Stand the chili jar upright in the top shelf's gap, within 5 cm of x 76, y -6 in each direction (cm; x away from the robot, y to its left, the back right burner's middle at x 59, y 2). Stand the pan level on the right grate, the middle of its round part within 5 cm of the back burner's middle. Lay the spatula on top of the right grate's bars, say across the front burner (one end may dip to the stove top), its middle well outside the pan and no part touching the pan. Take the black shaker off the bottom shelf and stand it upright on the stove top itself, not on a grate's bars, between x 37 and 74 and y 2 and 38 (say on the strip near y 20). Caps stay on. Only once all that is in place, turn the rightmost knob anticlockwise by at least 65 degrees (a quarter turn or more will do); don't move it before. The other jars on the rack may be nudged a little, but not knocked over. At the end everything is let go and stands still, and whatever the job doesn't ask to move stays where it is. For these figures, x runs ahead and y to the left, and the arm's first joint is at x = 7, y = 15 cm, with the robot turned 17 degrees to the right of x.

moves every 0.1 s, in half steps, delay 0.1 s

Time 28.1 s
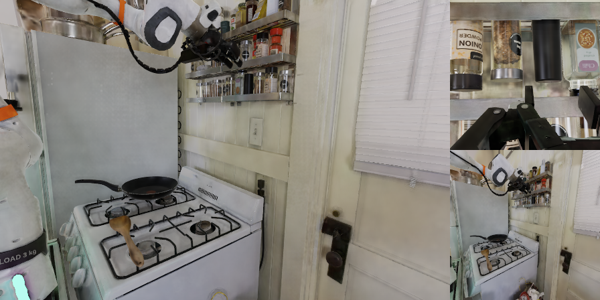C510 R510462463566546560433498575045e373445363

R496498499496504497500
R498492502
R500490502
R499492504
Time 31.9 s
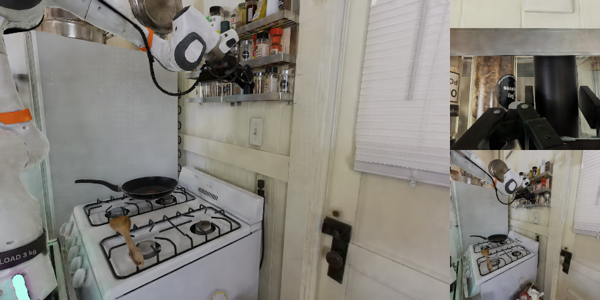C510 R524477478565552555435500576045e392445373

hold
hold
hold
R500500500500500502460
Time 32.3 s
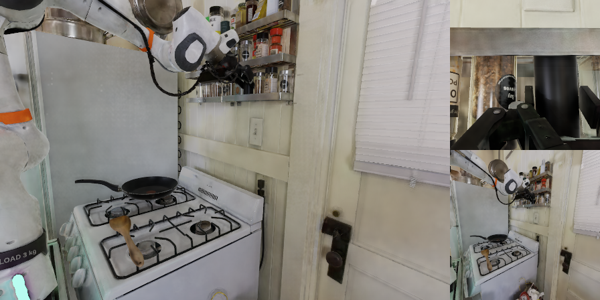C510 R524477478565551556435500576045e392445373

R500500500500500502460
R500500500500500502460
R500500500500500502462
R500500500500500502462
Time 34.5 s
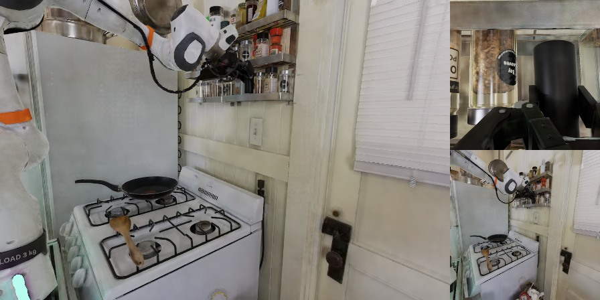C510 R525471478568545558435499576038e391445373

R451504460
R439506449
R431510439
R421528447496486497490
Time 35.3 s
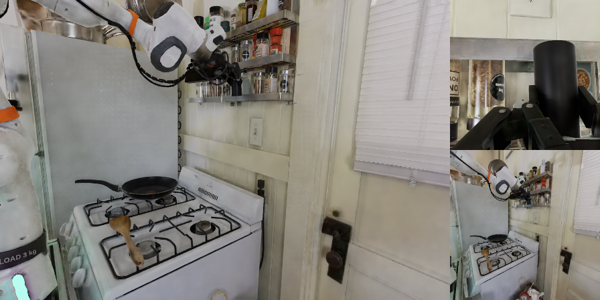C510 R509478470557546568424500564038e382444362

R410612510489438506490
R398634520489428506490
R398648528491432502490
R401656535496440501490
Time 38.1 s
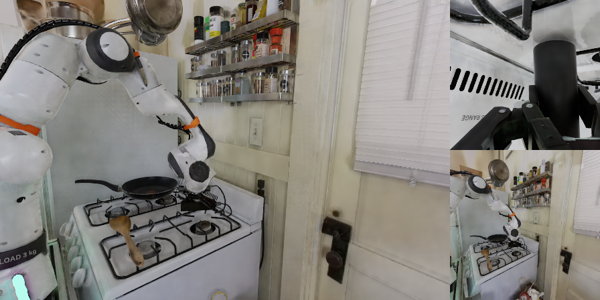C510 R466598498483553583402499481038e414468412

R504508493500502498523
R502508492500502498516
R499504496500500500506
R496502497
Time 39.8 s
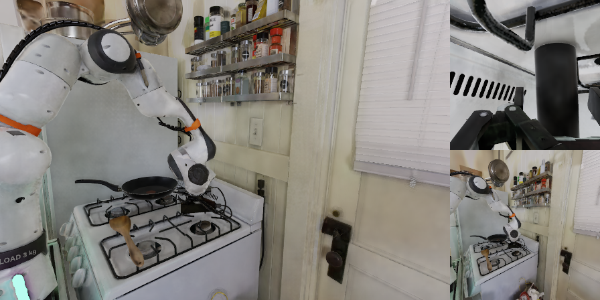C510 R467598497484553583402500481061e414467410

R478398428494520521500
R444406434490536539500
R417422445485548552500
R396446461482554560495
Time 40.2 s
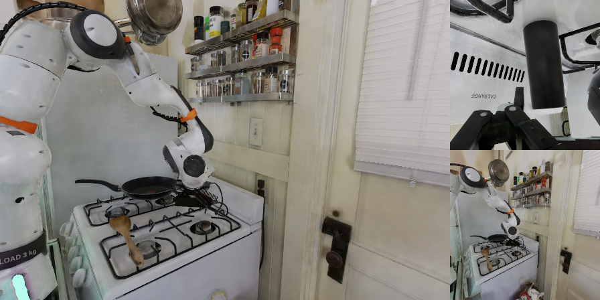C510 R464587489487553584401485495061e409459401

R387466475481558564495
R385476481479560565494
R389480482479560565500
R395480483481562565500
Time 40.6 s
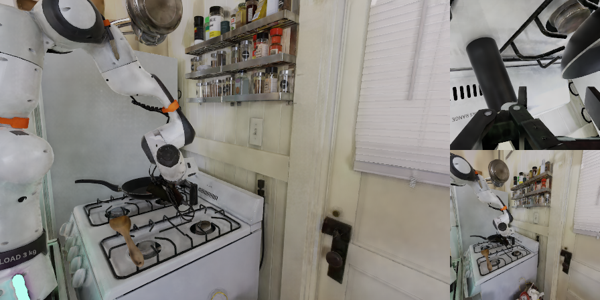C510 R447584487493557582414455523054e401452392

R399478484481564565500
R402478482481564565500
R400478482481562565500
R400476482483562566494
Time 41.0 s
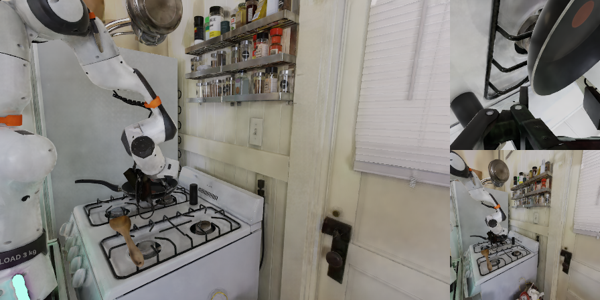C510 R432583485497562578443435550054e394448386

R399476484483564566494
R399478484483564566493
R399478484480564567500
R399478484480564567500
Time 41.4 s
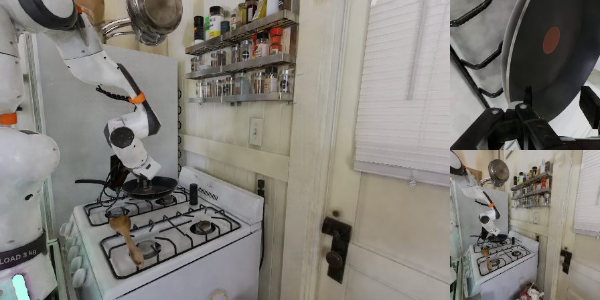C510 R417581484498568573484427567045e389447382

R399478484480564567500
R399478486483564566500
R401480484483564564500
R411482486484558558495
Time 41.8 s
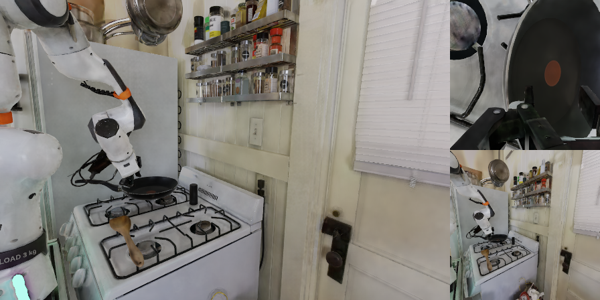C510 R402579483495573568528436571045e386446379

R421482486485552552495
R441484488488542540500
R455484489490532531500
R475486493492522519500
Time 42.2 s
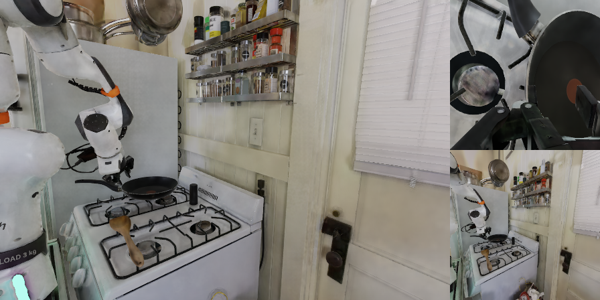C510 R392579482492575565555449566040e384445377

R487488493494514511500
R495490495497510505500
R497490495497506504500
R497490495498506502500
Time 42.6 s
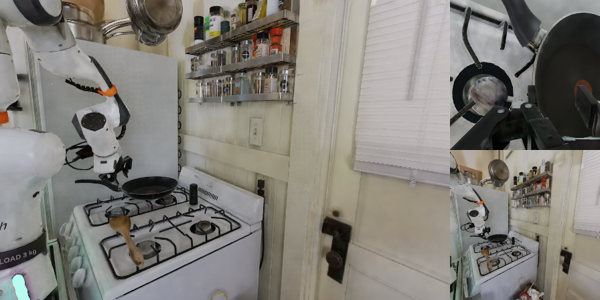C510 R390578481491576565559452564040e383445377

R497490495498506502500
R495490497
R494490499
R496494499
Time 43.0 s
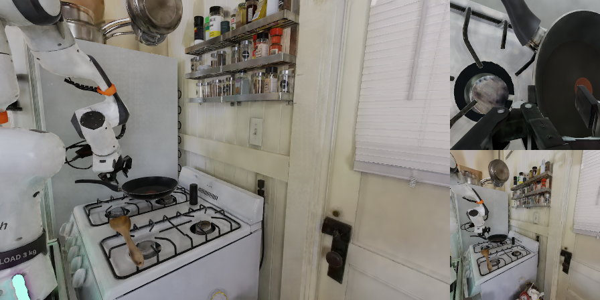C510 R390577481492576564561453564040e383445376

hold
hold
hold
hold
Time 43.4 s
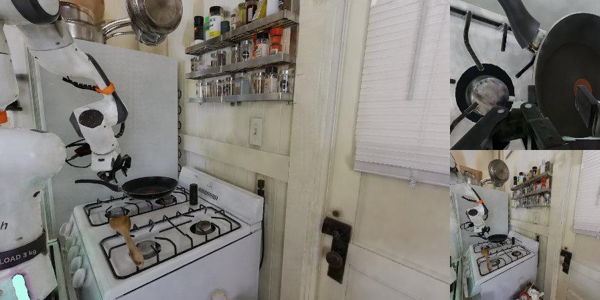C510 R390577481492576564561453563040e383445375

hold
hold
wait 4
R496522507
R493540513
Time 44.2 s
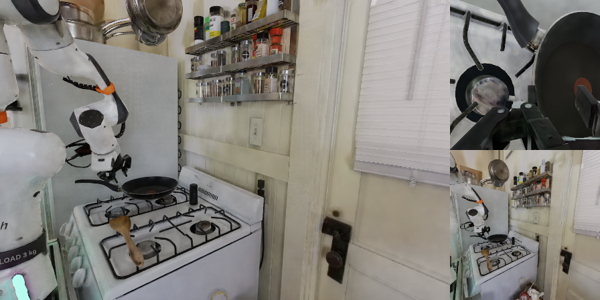C510 R390577481493576564562453563040e383445376

R491562523
R493578535
R500582543
R507580546
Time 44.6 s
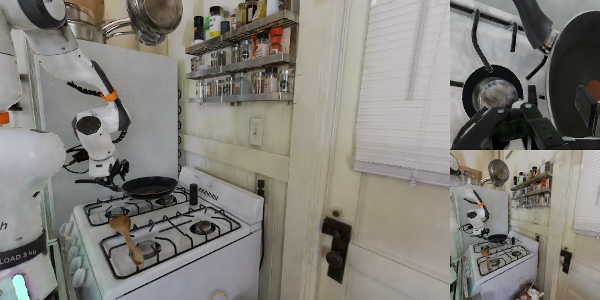C510 R387585481492577564561453563040e383447383

R511568545
R514556544
R511536535
R511522527
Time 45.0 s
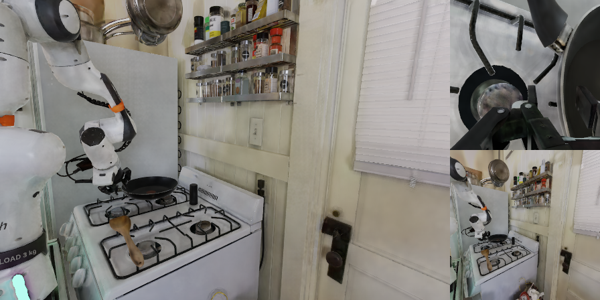C510 R388593485493577563561454564040e384450392

R508510520
R507506518
R507504516
R507504514
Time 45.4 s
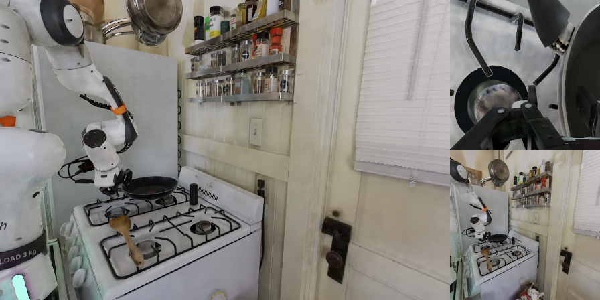C510 R388594487493577563561453564040e384451395

R506504511
R503506507
R497504504
R494502501
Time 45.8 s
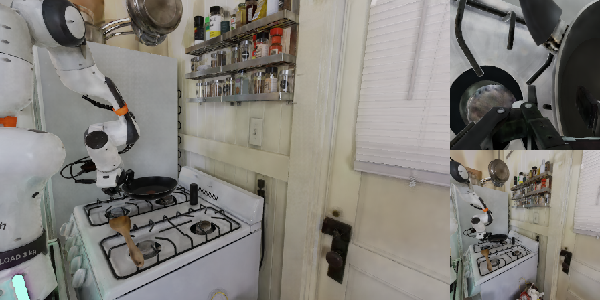C510 R389594488493576564562453563040e384451395

R494500499
R496498499
hold
hold
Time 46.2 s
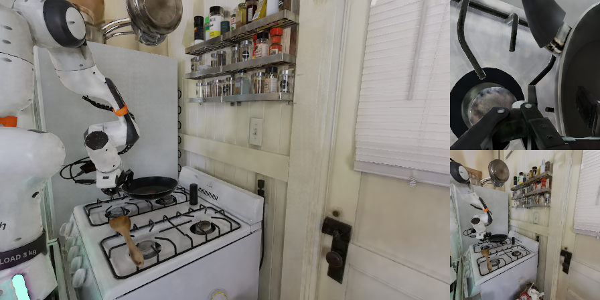C510 R388595488492576564561453563040e384451396

hold
R500498498500500500460
R500498498500500500460
R500498498500500500464
R500498498500500500474
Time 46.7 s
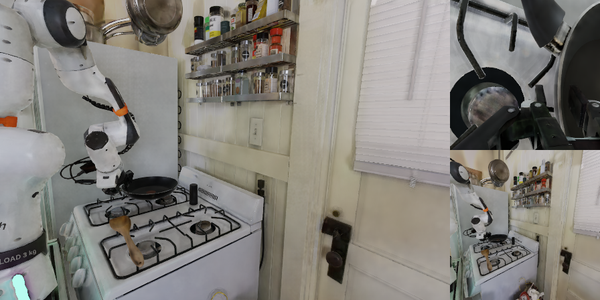C510 R389595488493576564561453563017e384451396

R500498498500500500484
R500498498500500500495
R499500496
R499500496
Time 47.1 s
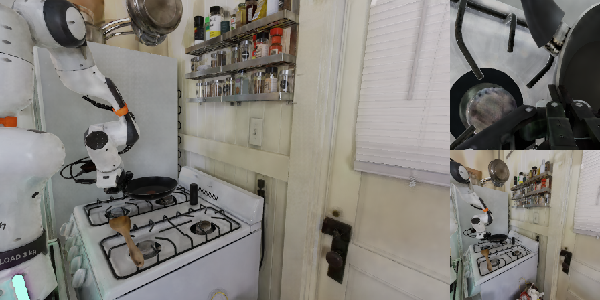C510 R389594488493576564561453563003e384451395

R499500496
R499500496
R499500496
R499500496
R499500496
R504480493500496500497
R506458489502490498497
R513422484505482497497
R520388484507476495497
R531360480511472494497
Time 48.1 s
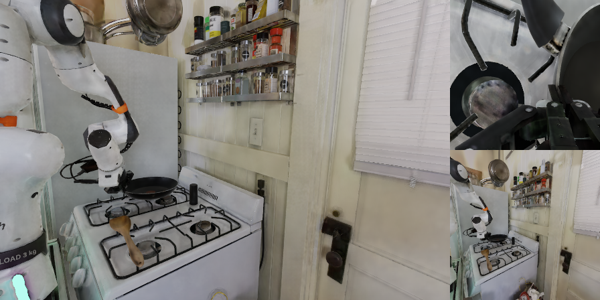C510 R390591486489577562556453568003e385449390

R539344477516470493498
R564356458517466495497
R583370443519462498497
R603402425518460504497
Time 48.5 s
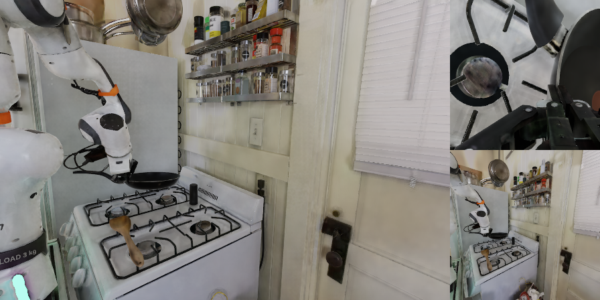C510 R400577480482577561541450576003e385445374

R615428413515460505497
R621446408513460507497
R622454412511460506497
R622458419509462504497
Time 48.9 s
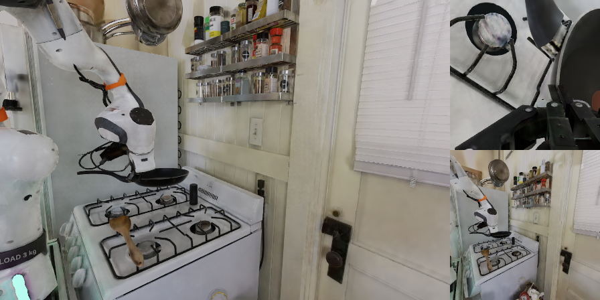C510 R418573464468576557526449582003e388444361

R628458424510462502497
R635460429510464502497
R642464431508464502497
R651472428506466501497
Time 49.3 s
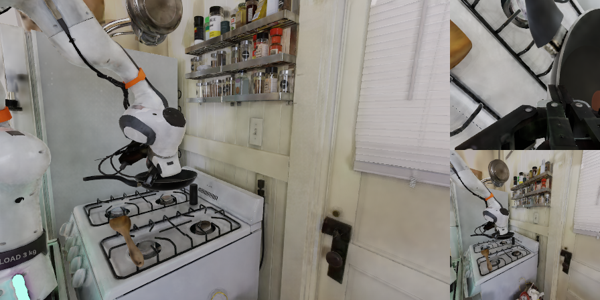C510 R436571449458574553513447584003e392445360

R654480425504468501497
R657484421502470500497
R655486417502472502497
R656490415500474502497
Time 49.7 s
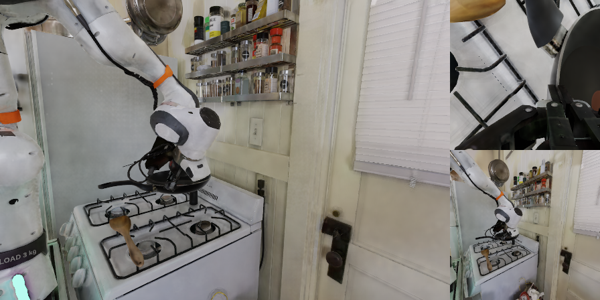C510 R456570436453573549503445584003e401447368

R656494413500474502497
R635526425500476502497
R615554435497478504497
R575584460497482504497
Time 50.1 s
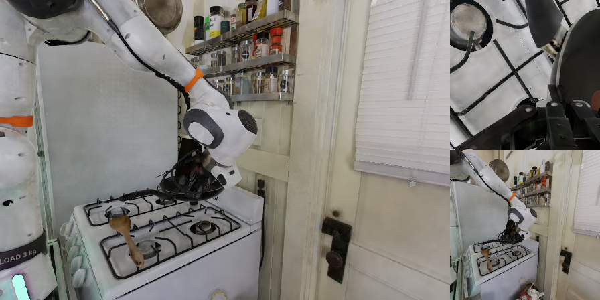C510 R475574423450573546496445584003e414452379

R544600482499486506497
R524584503501490504497
R518564514503492505497
R521538517504494501497
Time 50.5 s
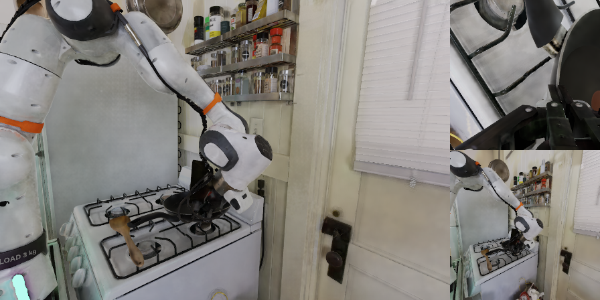C510 R478590420446573541493448585003e424459387

R525520515506498499497
R526512511507498497497
R523514507
R522510504
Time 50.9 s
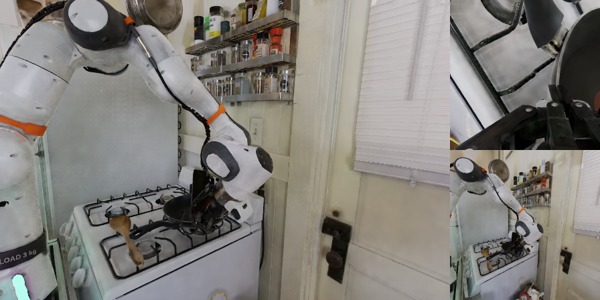C510 R478594421445572542493446584003e427463390

R521506506
R521502506
R521502506
R521502506500498498537
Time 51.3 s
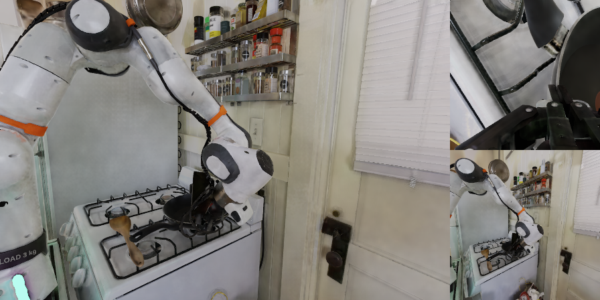C510 R478595421445572542493446584003e428463391

R521502506500498498537
R518502504500500498533
R508504500498500500523
R501506496498500502514
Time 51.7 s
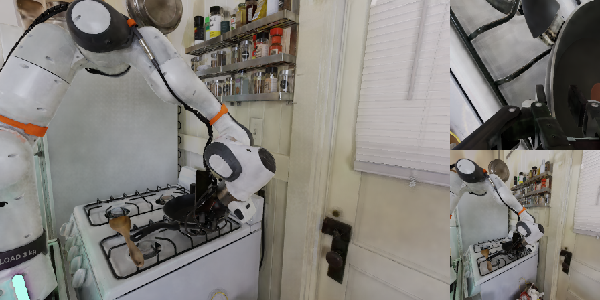C510 R481594422447573543492445583035e429464391

R497506495
R496504497
R496500497
hold
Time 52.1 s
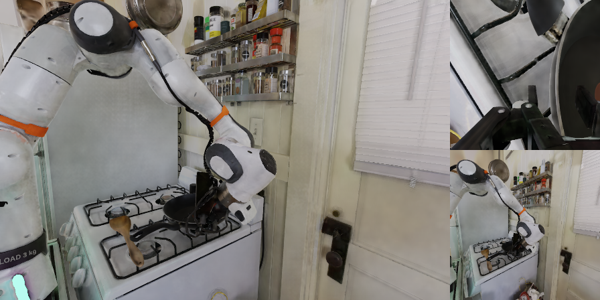C510 R481595421446573542492446584040e429464391

R498496500
R498496500
R498496500
R498496500
R498496500
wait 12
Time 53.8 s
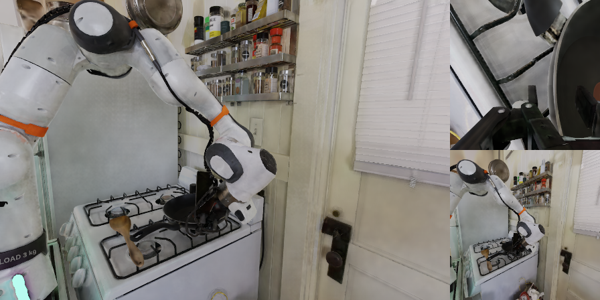C510 R481595422446573542492446584040e429464391

hold
R506476489
R518452483
R517408469495496497500
R514372460489492492500
R454380464475482481490
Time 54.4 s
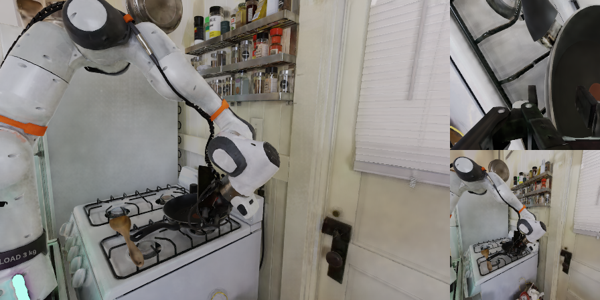C510 R483586417445574538490449585040e424460387

R397400475465474472490
R340434492456468465484
R310460502455464460492
R298488500455462460486
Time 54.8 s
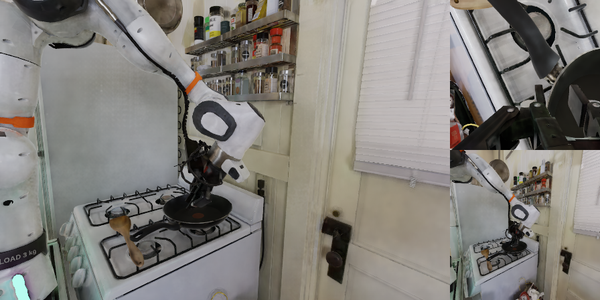C510 R468573411451586510471473592021e407449373

R300506492457460461493
R310532480458460463489
R322554472460460467495
R335578467461460472493
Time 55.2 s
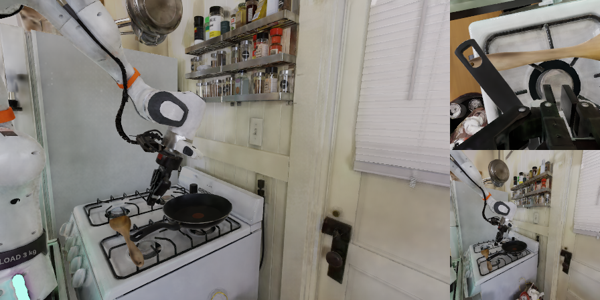C510 R439574408467591476449504586008e390445359

R346596463460460476500
R361610460461462482495
R374618458460464486500
R395614463465468491500
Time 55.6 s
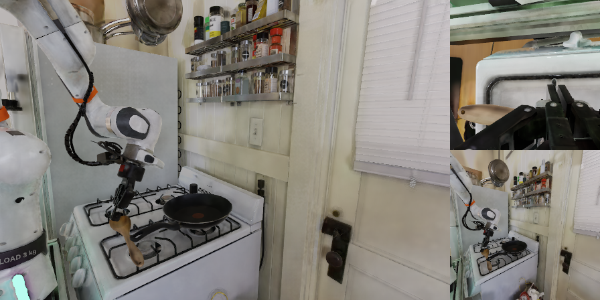C510 R416587401484586452436528571002e386445361

R412608470467472493500
R436586481474478497500
R453570489480484500500
R474546499487490502490
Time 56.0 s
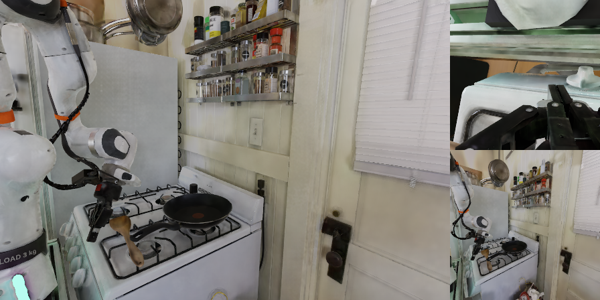C510 R404600396494578438429540558002e389445375

R488528508494494501498
R495518513
R497512514
R495510513
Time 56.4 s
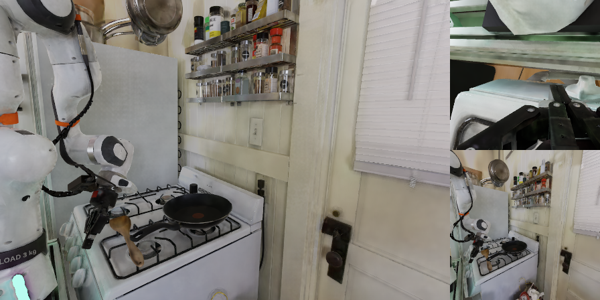C510 R403602395494576435429542556000e390447382

R496510511
R496510509
R496508507
R497506504
